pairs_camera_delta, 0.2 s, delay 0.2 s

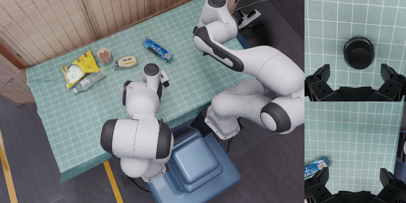R 250 -282 1192, 1 31 95, 45 85 -28, 85. L 0 -46 1322, 1 29 96, 49 83 -26, 85. Camera 1368, 0 -29 -96

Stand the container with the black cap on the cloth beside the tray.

L: position x=+7 y=+8 z=+12 rotation rx=+0.1 ry=-0.5 rz=-0.7
